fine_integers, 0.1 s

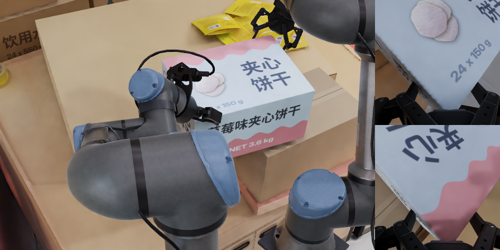R 458 -610 274, 2 59 -81, 87 39 31, 88. L 367 -266 275, 4 -61 -79, -88 -40 26, 88. Camera -373 455 1311, 52 -47 -71, -67 -74 0
45815,-60992,27443,-13845,-23642,-7859,8760,36675,-26625,27485,22022,-12966,4964,8760

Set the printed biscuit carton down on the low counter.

46546,-58932,27849,-13684,-23628,-7941,8713,36918,-25622,28202,21869,-12922,5130,8760
